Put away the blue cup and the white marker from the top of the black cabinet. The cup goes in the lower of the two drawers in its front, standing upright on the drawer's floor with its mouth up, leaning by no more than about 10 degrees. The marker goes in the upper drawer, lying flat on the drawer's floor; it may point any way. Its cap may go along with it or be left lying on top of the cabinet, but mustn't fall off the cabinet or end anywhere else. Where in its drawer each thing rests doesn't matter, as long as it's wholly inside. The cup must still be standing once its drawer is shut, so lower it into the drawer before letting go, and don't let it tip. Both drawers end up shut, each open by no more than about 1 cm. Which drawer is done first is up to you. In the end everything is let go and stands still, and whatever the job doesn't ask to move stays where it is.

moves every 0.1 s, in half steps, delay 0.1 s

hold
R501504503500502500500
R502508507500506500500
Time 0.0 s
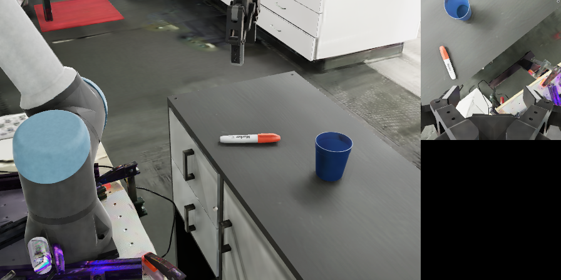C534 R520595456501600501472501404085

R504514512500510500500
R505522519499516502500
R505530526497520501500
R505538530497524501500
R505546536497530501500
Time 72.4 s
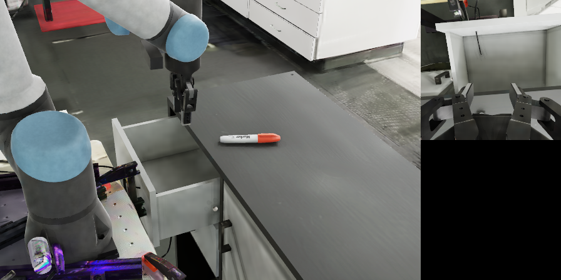C534 R498650498496600499475500597050

R708542506500550506500
R666540498500540504500
R617532497499528504500
R574522497499518502500
R540514496499510502500
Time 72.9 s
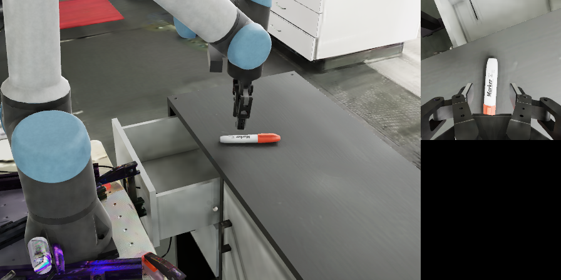C534 R525655499493600500497500600050

R520508499
R509506499
R504504500
hold
hold
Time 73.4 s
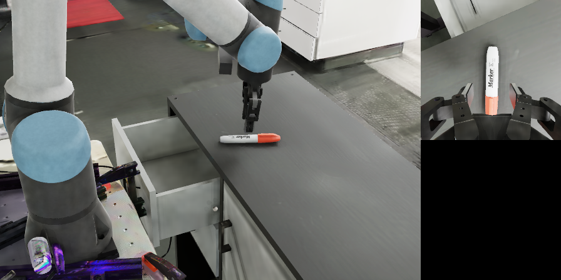C534 R527656499493600500499500600050

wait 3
R499508502
R502514501
R502520501
R502522501
R502524501
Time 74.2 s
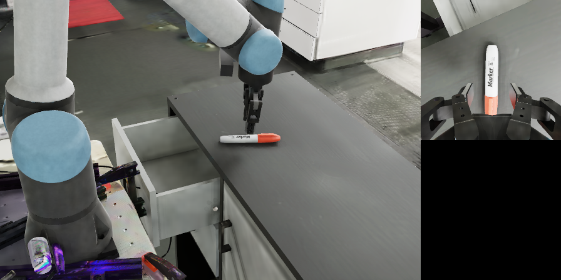C534 R528658499493600500499500600050

R502524501
R502522501
R500518500
R500516500
R498516499
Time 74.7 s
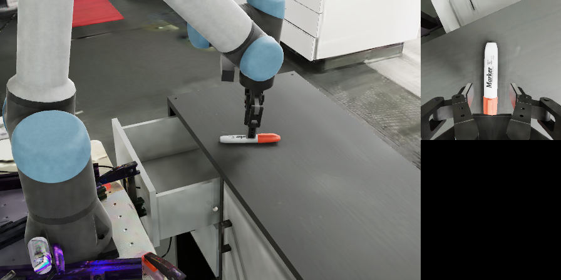C534 R528660499493600500499500600050

R498514499
R498514499
R496514499
R496512499
R496512499
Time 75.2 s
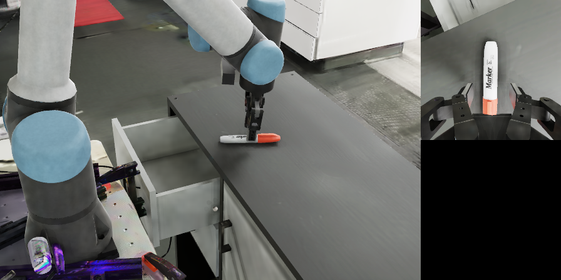C534 R529662500493600500499500600050

R496510499500500500491
R496510499500500500491
R496510499500500500491
R496510499
R496510499
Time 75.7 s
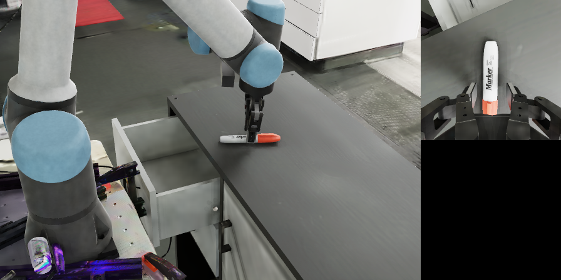C534 R529663500493600500499500600041

R496510499
R496512499
R496512499
R496510499
R496508499
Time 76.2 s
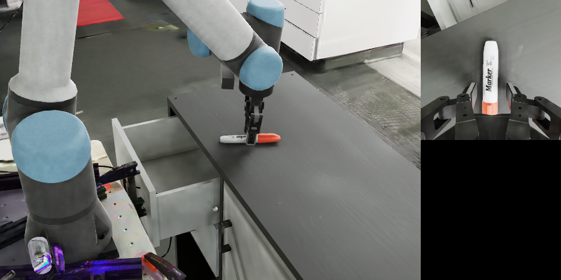C534 R529665500493600500499500600041

R496506499
R496504499
R496504499
hold
hold
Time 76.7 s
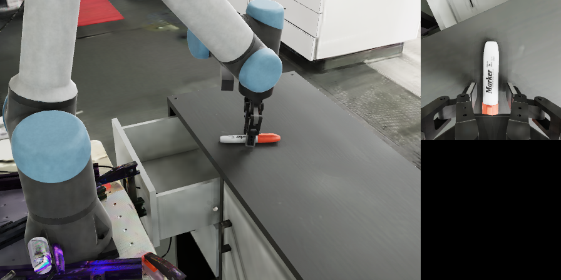C534 R528665499493600500499500600041

hold
hold
hold
R502498501500500500460
R502498501500500500460
R502498501500500500460
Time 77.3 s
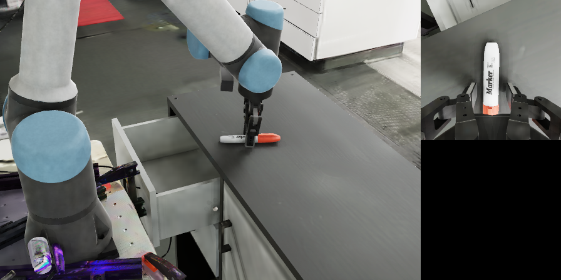C534 R528666499493600500499500600039

R502498501500500500461
R502498501500500500475
R502498501500500500481
R502500501500500500481
R500500500500500500481
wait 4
R500486500
R500472500
R500442500
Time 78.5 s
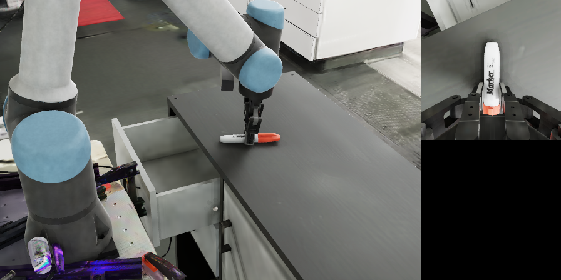C534 R528665499493600500499500600020

R502414501
R502424501
R502440501
R502462501
R500480500
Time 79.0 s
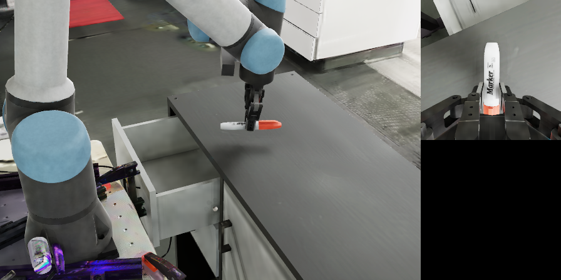C534 R528656499493600500499500600020

R502488501
R502492501
R502494501
hold
hold
